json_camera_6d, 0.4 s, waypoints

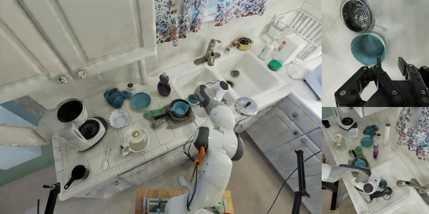R 304 -41 1308, -26 27 93, 16 96 -24, 35. Camera 1205, -1 -51 -86
{"arm": {"position": [0.304, -0.041, 1.308], "rotation": [0.953, -0.083, 0.290, 0.155, 0.959, -0.235], "gripper": 0.035}}

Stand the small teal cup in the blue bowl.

{"arm": {"position": [0.289, -0.027, 1.370], "rotation": [0.958, -0.098, 0.269, 0.161, 0.960, -0.227], "gripper": 0.035}}
